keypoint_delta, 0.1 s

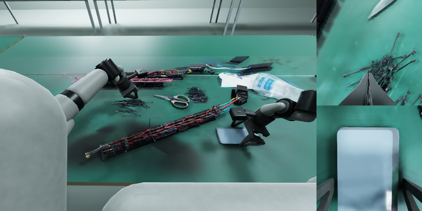R 303 511 347, -42 91 0, 1 0 100, 89. L -113 496 552, 38 91 19, 46 0 -89, 1. Base. Camera 524, -1 71 70, 100 1 0

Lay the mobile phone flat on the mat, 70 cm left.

R499500501501500500500500500 L500500500498500504502501496 B500500499
